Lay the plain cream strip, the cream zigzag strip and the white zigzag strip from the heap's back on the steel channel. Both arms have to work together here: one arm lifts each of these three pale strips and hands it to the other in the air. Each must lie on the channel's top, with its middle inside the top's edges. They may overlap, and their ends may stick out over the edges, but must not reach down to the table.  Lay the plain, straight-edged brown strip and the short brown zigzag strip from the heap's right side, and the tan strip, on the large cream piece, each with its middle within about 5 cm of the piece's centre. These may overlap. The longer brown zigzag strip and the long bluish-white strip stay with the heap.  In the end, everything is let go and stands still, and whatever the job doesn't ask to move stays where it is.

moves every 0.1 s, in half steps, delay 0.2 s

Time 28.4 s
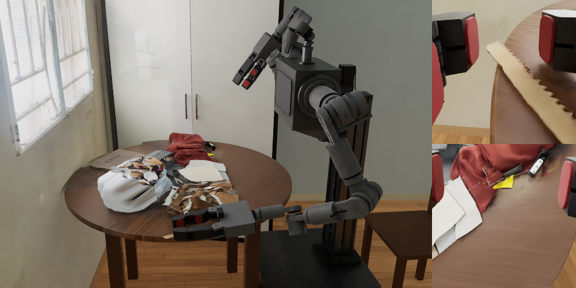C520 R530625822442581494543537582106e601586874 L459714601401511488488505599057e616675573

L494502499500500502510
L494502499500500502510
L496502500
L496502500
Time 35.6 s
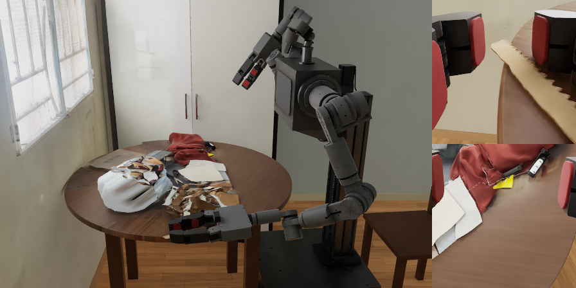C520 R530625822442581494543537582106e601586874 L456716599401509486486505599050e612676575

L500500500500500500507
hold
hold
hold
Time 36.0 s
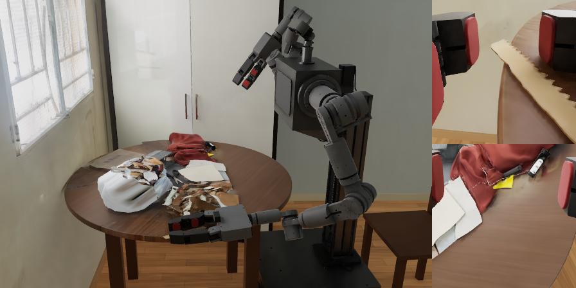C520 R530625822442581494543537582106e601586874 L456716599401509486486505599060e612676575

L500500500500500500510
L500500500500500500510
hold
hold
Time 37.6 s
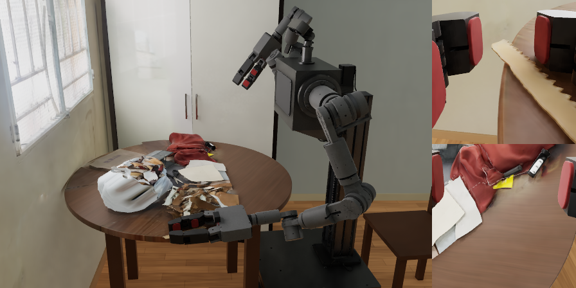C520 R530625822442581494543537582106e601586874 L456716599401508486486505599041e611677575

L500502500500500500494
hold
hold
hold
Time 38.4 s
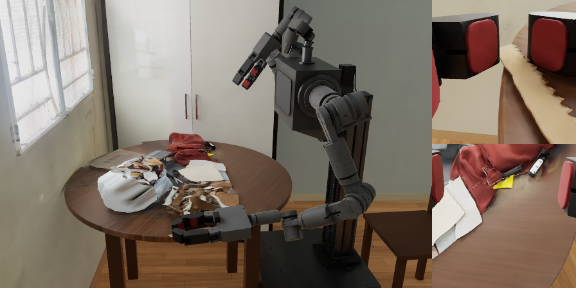C520 R530625822442581494543537582106e601586874 L456716599401508486486505599003e612677575

L499464510
L499450514
L498434520
L497426526
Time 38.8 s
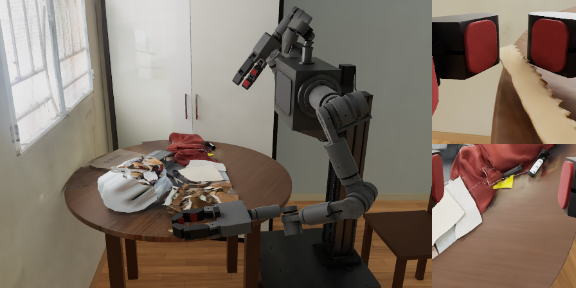C520 R530625822442581494543537582106e601586874 L456711601401509486486506599003e614676576

L501458514
L502492502
hold
hold
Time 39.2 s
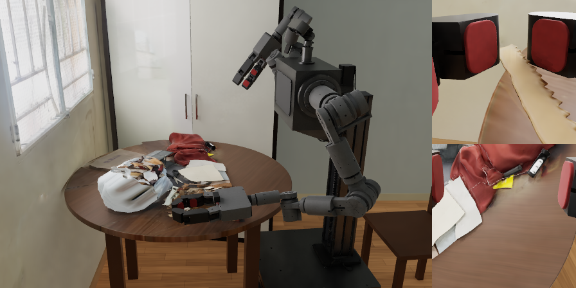C520 R530625822442581494543537582106e601586874 L455699605401508486486505599003e617677578

hold
L501496510500502500500
L504494523500504500500
L503492524500504500500
L505492527500504498500
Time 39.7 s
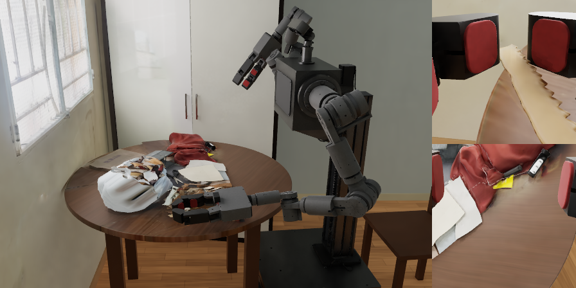C520 R530625822442581494543537582106e601586874 L456699606401509487487505599003e617677578

L502494516
L502496516500504500500
L504494523500506500500
L505492527
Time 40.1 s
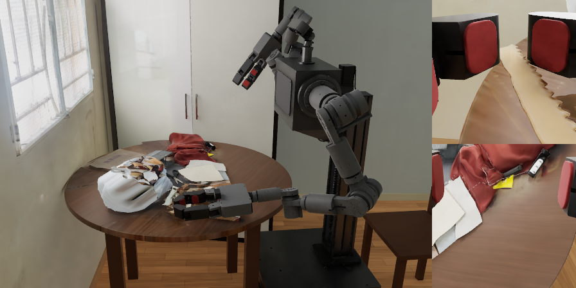C520 R530625822442581494543537582106e601586874 L456698611401510489490506599003e618677579

L505492527500504500500
L505494527500506500500
L503494524
L503492524500504500500
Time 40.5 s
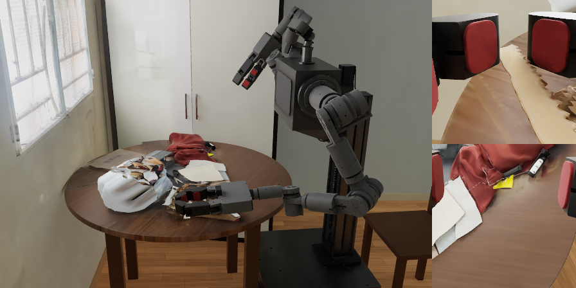C520 R530625822442581494543537582106e601586874 L458696617401510493494505600003e618677579

L503492524500506500500
L503494526
L505496529500504498500
L503494526500506498500
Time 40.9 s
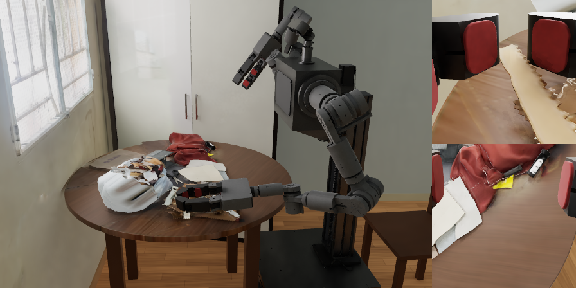C520 R530625822442581494543537582106e601586874 L458695622401510496497506600003e619677580

L503496526
L505496527500504500500
L503494524500506500500e495500493
L503496524e493500493
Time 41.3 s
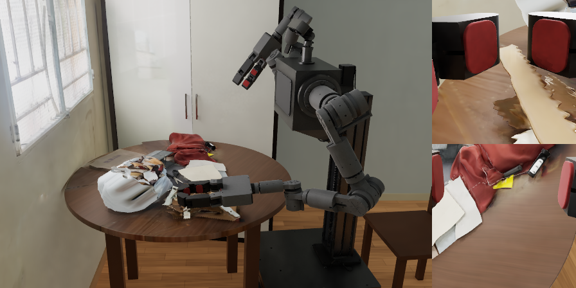C520 R530625822442581494543537582106e601586874 L459694628401511500501506600003e619677581

L503496526500504500500
L501496526500506500500
L501498526
L503496526500504500500
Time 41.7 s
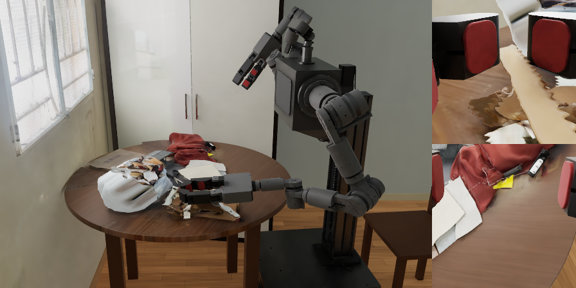C520 R530625822442581494543537582106e601586874 L460693634401511504505506600003e618677581

L503496528500506500500
L503498528500506498500
L502496520
L502498520500504500500
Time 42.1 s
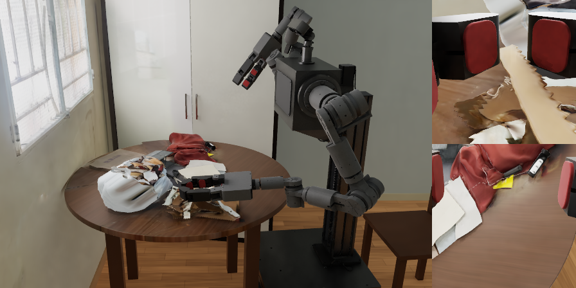C520 R530625822442581494543537582106e601586874 L461693639401511507508506599003e618678582

L501498526
L501498528500504500500e508502517
L503498526500506500500e510500515
L503500528500506500500
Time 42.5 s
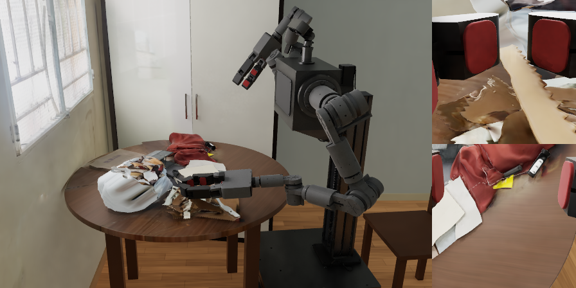C520 R530625822442581494543537582106e601586874 L461692645401512511511506599003e617678583

L501500526500504500500
L501498526500504500500
L502498520
L502498522500504498500
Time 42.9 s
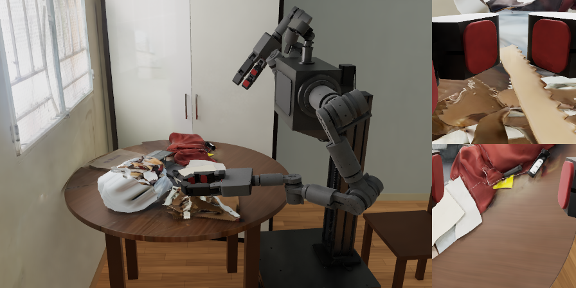C520 R530625822442581494543537582106e601586874 L461692650402512514515506599003e618679585

L501498526500506498500
L503500528
L501500526500504500500e510502519
L501498526500506500500e510500517
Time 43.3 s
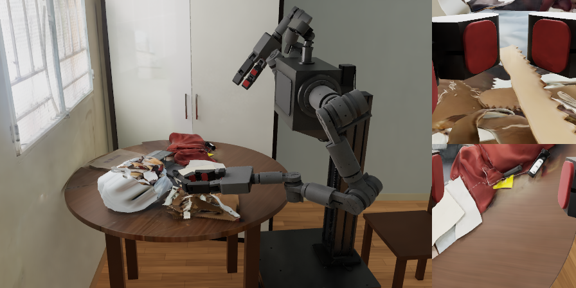C520 R530625822442581494543537582106e601586874 L462692655402513517518506598003e618679587

L503498526
L503500528500504500500
L502500520
L500498518500504500500
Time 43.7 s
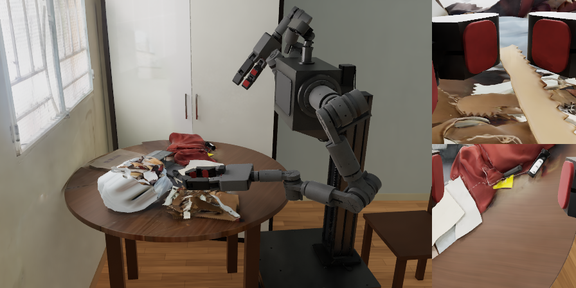C520 R530625822442581494543537582106e601586874 L462691662403513521522506597003e619679591

L501498526500506500500
L501500528500506498500e508500521
L501498528e511500525
L503500528500504500500
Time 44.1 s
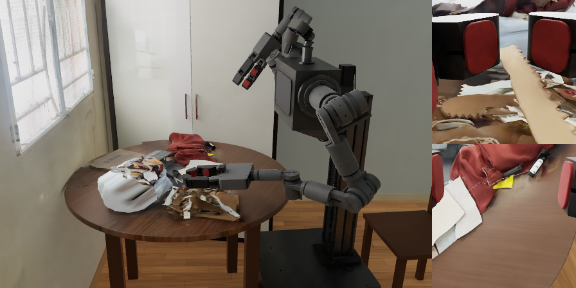C520 R530625822442581494543537582106e601586874 L463691668404513525526507596003e618680592

L501498526500506500500
L501498526
L502500520500504500500e510500521
L502498522e510498519
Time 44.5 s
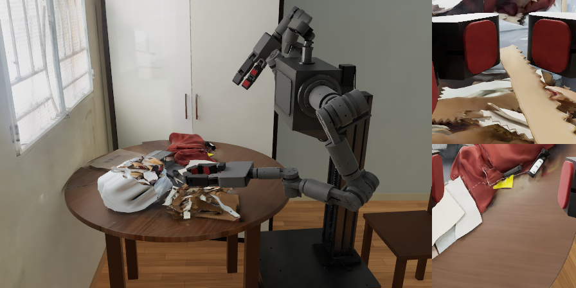C520 R530625822442581494543537582106e601586874 L463691672405514527528506596003e618680595

L503500526500504500500
L501498526500506498500
L501498526
L503500528500504500500
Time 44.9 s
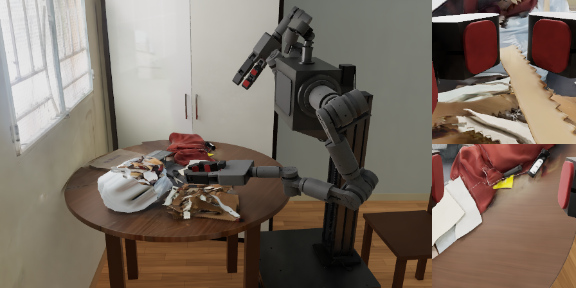C520 R530625822442581494543537582106e601586874 L464691678406514530532507595003e619680598

L501498526500506500500
L501498528e508498523
L500500522500504500500e511498525
L500496520
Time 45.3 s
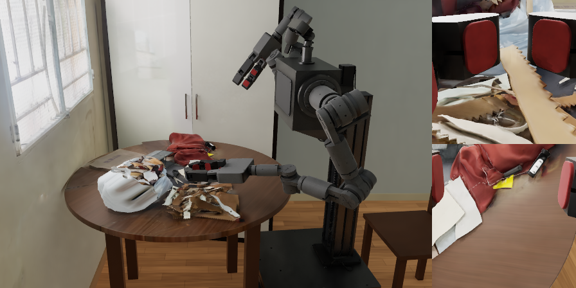C520 R530625822442581494543537582106e601586874 L464691683407514534535507593003e618680600

L501500524500504500500
L503500526500506498500
L503500526
L501500528502504500500
